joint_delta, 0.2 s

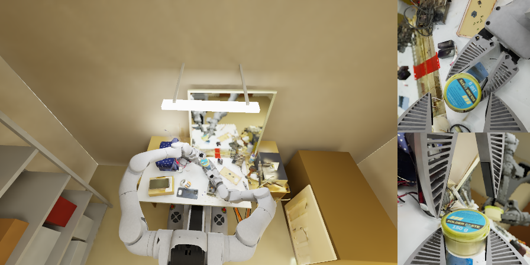R joints -15 -42 -131 -89 49 24 -46, 647 -60 57, 87 43 -23, 49 -74 47, 68. L joints -15 25 120 -81 -42 17 -34, 640 -34 116, 27 -39 -88, -89 24 -38, 91. Camera -96 -50 1313, 65 4 -76, 5 -100 -1

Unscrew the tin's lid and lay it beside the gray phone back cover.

R500500500500500500500459 L499500506500495499503501
